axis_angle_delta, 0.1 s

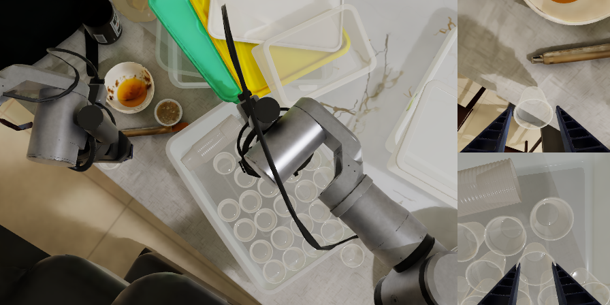R 357 11 45, 8 12 -99, 86 -50 0, 40. L 196 282 40, 1 0 -100, 50 -87 0, 55. Camera 194 7 965, 14 8 -99, 51 -86 0

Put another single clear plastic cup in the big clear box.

right position: -0.1 0.1 -0.1; rotation: -0.02 0.01 1.00 0.5; gripper: 5.5
left position: -0.1 -0.1 -0.1; rotation: -0.62 0.78 -0.05 0.4; gripper: 3.8
